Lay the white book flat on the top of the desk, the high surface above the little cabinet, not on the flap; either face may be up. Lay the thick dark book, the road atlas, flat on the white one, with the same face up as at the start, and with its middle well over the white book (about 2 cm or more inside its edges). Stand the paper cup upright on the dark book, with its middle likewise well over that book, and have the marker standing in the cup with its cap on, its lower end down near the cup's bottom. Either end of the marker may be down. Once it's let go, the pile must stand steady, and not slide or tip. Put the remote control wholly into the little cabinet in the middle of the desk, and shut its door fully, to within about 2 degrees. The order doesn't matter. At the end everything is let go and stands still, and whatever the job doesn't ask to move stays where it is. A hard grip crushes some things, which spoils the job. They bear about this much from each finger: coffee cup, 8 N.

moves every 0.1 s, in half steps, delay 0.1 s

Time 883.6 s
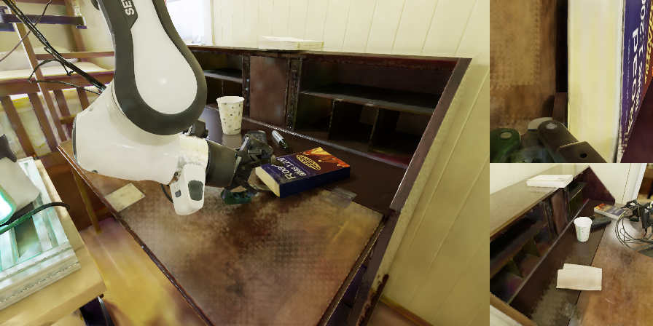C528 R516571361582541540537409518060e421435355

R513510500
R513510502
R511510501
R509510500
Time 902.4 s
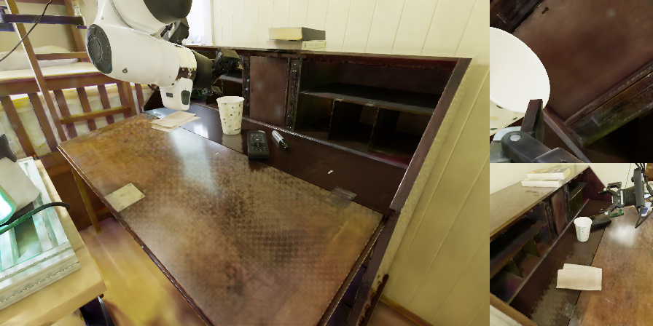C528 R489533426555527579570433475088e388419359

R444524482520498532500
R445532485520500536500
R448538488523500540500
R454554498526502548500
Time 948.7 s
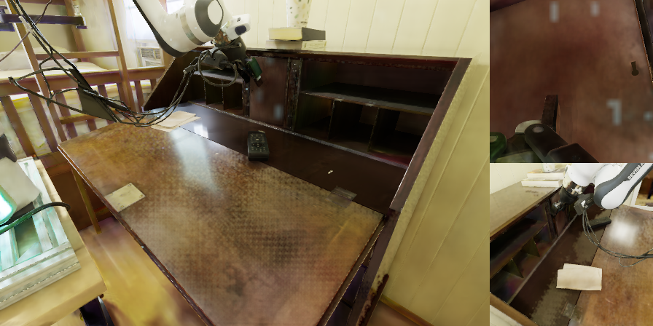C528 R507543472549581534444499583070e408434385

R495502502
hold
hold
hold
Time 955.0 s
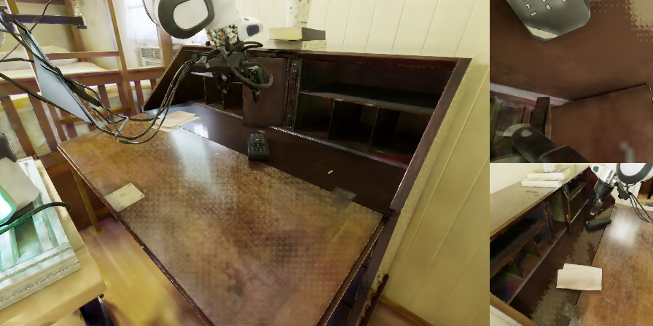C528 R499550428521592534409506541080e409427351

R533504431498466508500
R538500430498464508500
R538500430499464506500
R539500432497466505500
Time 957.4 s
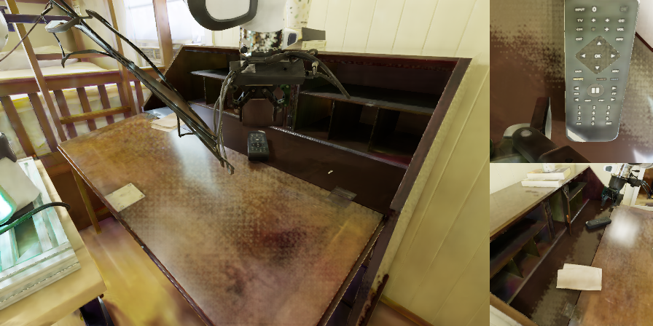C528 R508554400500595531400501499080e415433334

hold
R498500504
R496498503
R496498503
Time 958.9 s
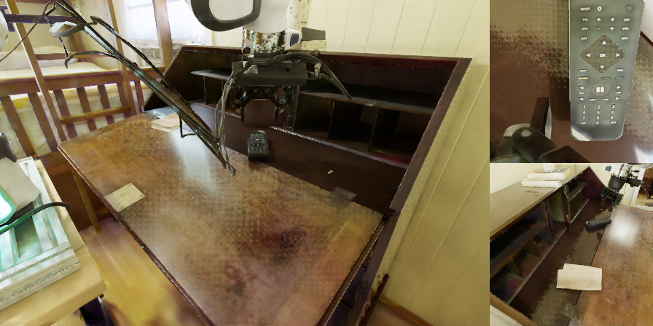C528 R508554400500595531400500500080e416434333

hold
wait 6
R500528491
R502556483
R501576479
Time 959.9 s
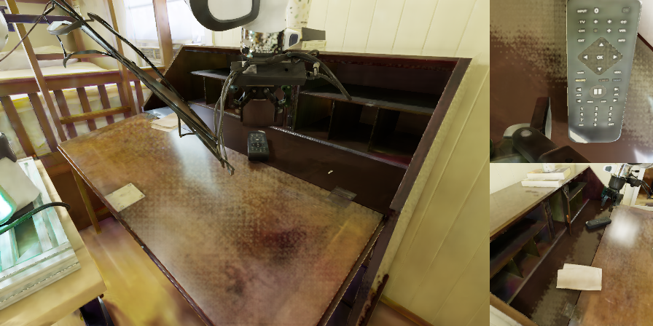C528 R507556399500595530400500500080e416434334

R506584483
R507580495
R511570501507500499500
R511560505507500499500
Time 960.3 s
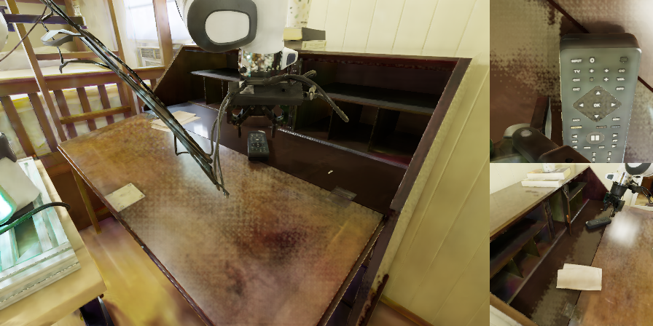C528 R506565395500596529400500500080e419437333

R512544508
R512538508
R513534511
R514534509
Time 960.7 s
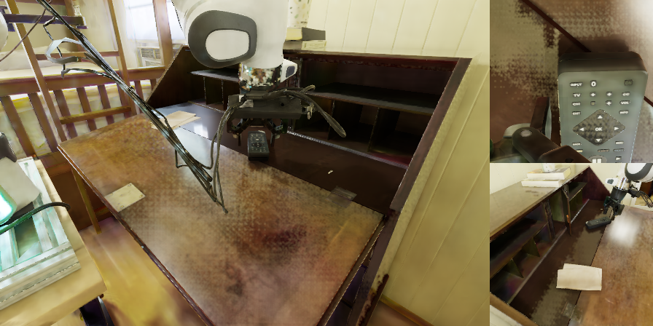C528 R506570395499596530400499500080e422439332

R513536511
R513538511
R513538511
R514532509
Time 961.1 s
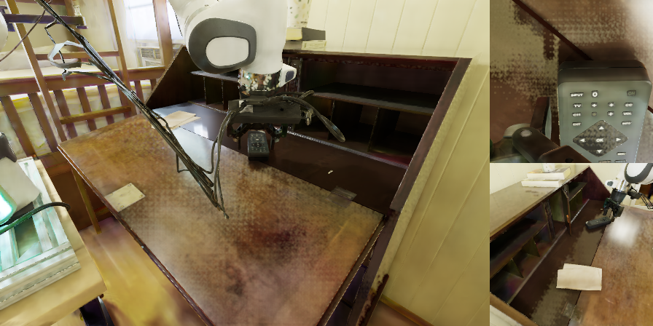C528 R506572395500596530400499500080e423440332

R514526509
R514522509
R514518509
R515518510
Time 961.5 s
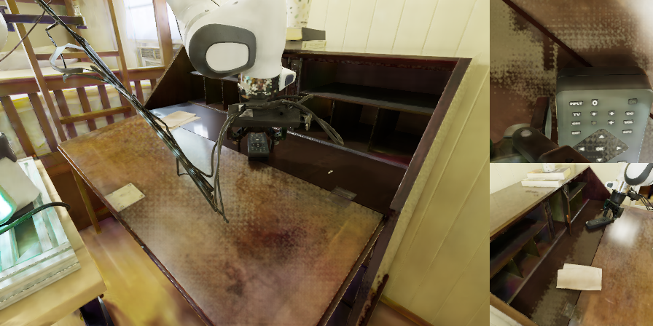C528 R506573395500595530400500500080e424441331

R514516509
R510512507
R507508503
R504502502
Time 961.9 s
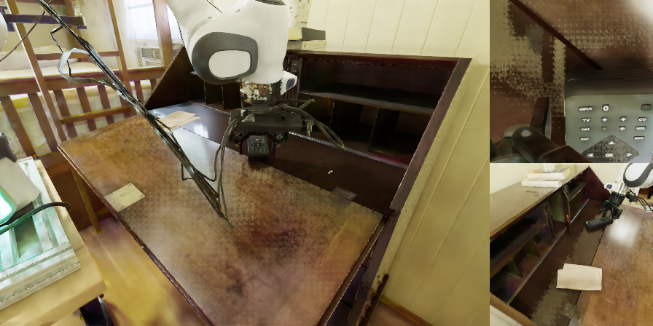C528 R507576396500595531400500500080e425443331

hold
R500496500
R498496499
R498496499
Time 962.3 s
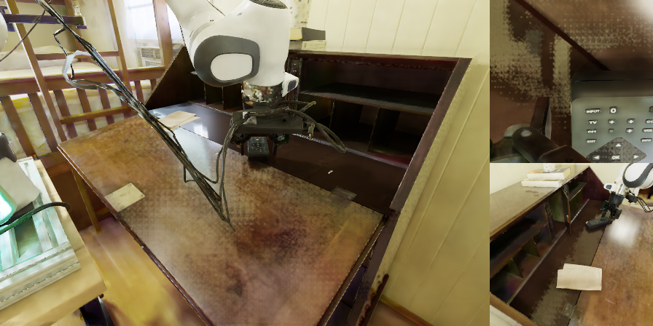C528 R508576396500595532400500500080e426444331

R497496496
R497496496
R497496496
R497496496
R497496496
R497496496
R497496496
R497498496
R496498498
R495500497
R494502499
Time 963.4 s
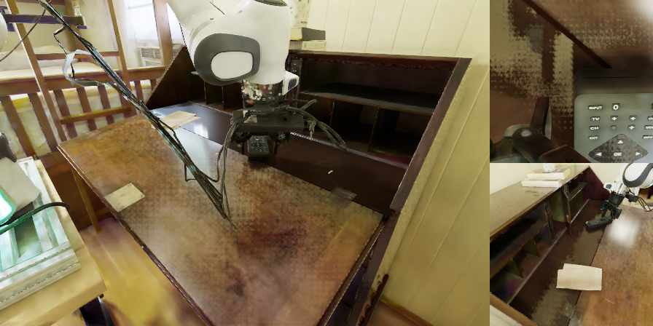C528 R508575396501595532400501500080e426443331

R494502499
R494502499
R496500498
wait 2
R498500499499500502460
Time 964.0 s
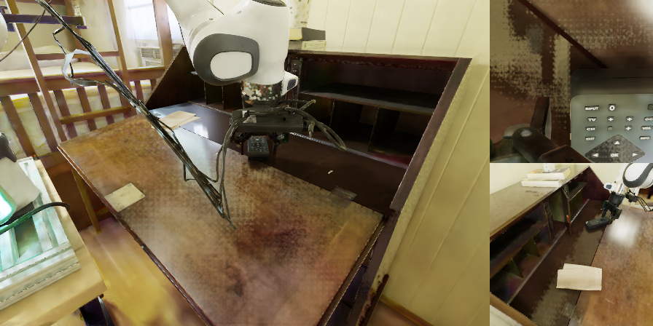C528 R508575396500595531400500500080e426443331

R498500499499500502460
R498500499499500502460
R500500500500500500460
R500500500500500500460
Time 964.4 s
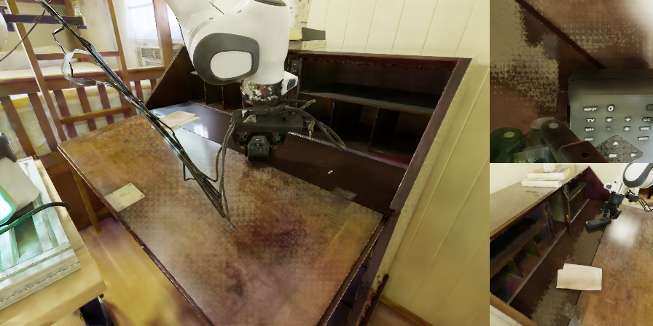C528 R508575396500595531400500500056e426443331

R502500501500502500460
R502500501500502500460
R502500501500502500460
hold
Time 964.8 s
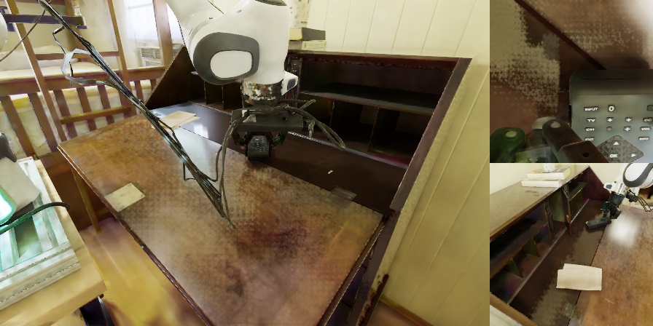C528 R508575396500595531400500500056e425442331

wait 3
R501460489
R500420478
R497424479
R495438482
R489468490
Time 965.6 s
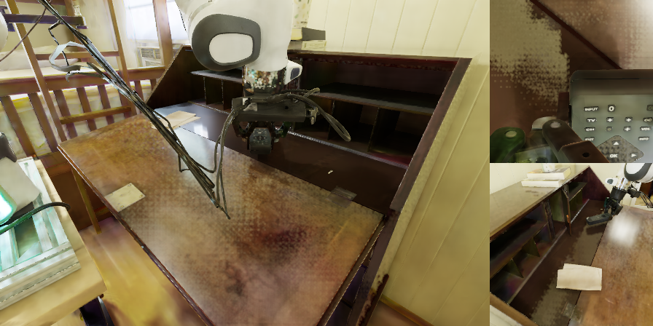C528 R509567393501595530400500503056e422439332

R487488500502494501490
R488494506504494500490
R491494505506494501490
R496494505504494500490
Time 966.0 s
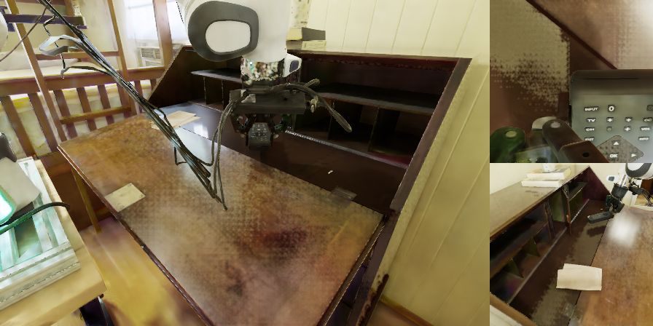C528 R507566393500595530400500501056e419437332

R499494502
hold
R503500504
R502502505
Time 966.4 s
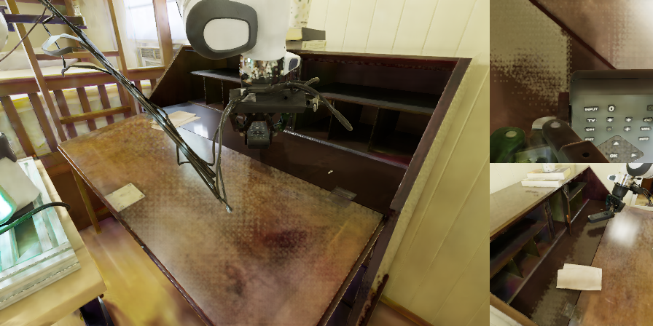C528 R507565393500595530400500500056e419437331

R503502504
R503502504
R503502504
R503502504
R503502504
hold
R504500502
R504500500
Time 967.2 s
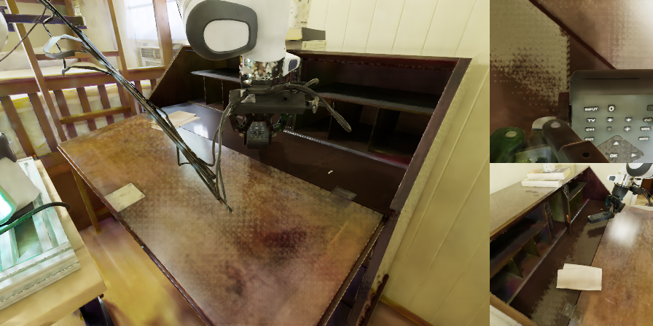C528 R507565393500595531400500500056e419437331

R504498500
R504498500
R504498500
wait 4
R479502521499510502490
R458500542497520501490
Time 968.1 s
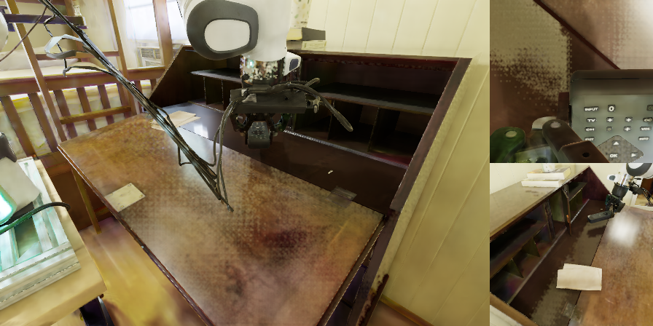C528 R507565394500595532400499501056e419437332

R438500559495530502490
R422498565491534500490
R414494559487538500490
R414490550483538498490
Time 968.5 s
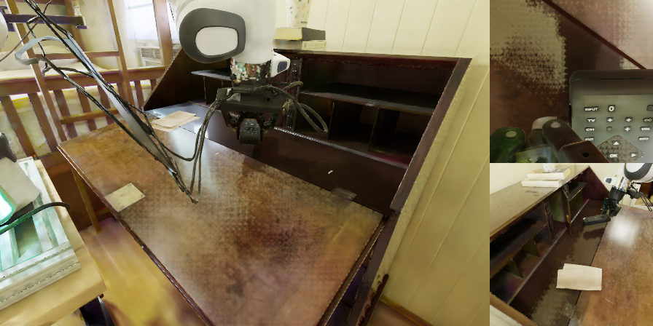C528 R500566406501594533401496513056e418435337

R416490542483540498490
R417488538481540498490
R421490535482540496490
R424490534482540496490
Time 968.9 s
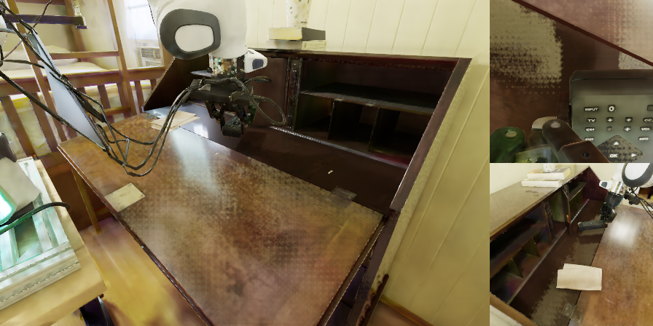C528 R488566417503596529404494529056e413430347

R426492533483540494490
R427490532485540495490
R429490532485542495490
R431488533485542495490
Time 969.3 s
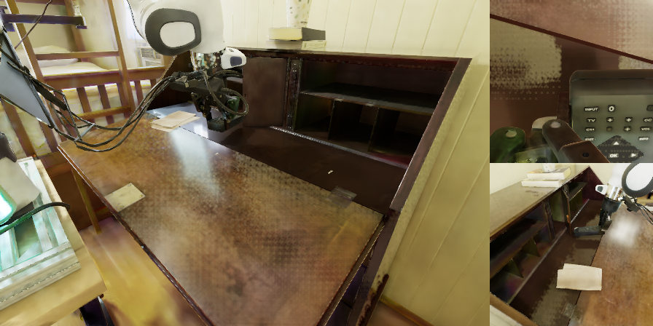C528 R475566428505597523412494547056e407426358

R433488534487540494490
R435488538488540492490
R439488539486538491490
R452490530488534492490
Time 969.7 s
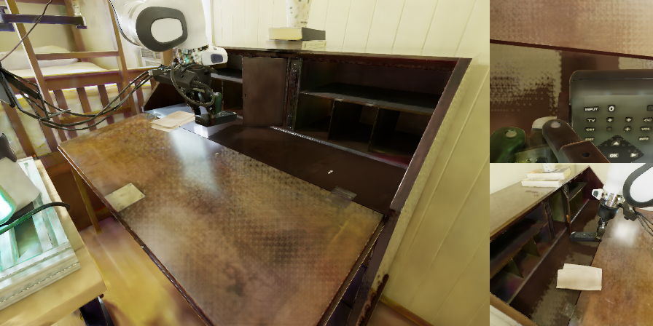C528 R464565438507598517422495562056e402424365

R489490532491526491490
R526492533493518492490
R559494535494512495490
R576498541495508497490
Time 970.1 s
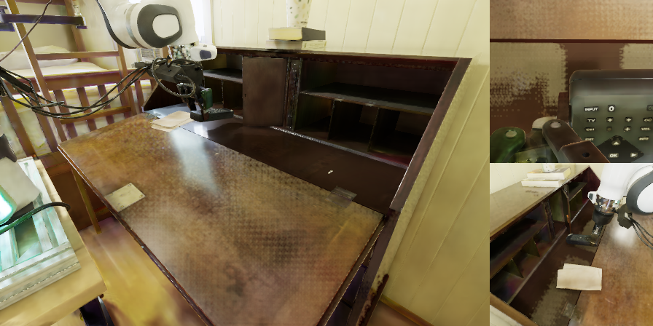C528 R464563444511598515426498568056e402425368

R570506520496506498490
R561512498
R539514456
R521512424
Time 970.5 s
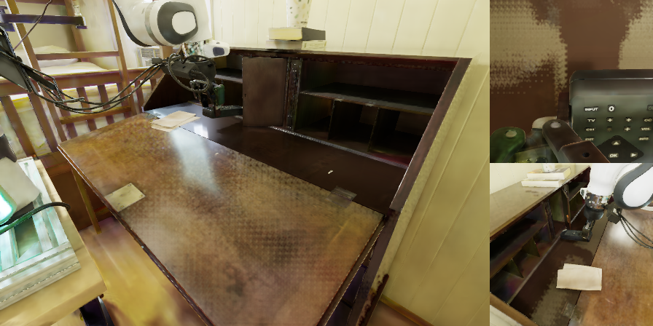C528 R473564446511598514428498569056e407427368

R510506418
R508500404
R510494396
R507488408
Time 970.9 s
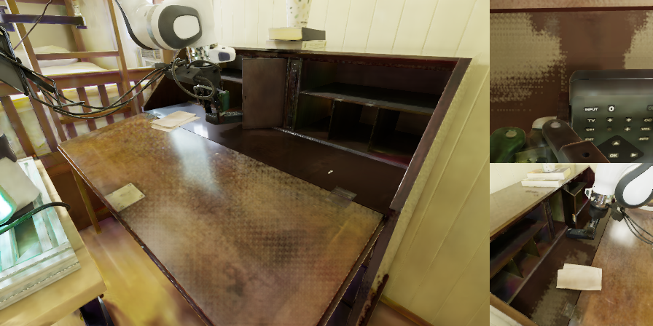C528 R476566437509599513428498569056e407427366

R513486404
R518486402498500495490
R517488413
R529490412498500495490
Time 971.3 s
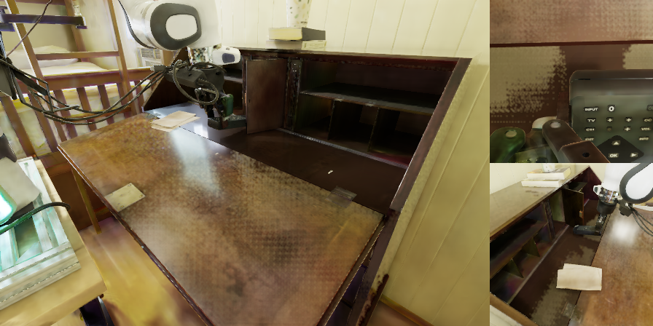C528 R480565425509599513428497569056e406425363

R535490413498500495490
R532492424
R545492429
R557492432
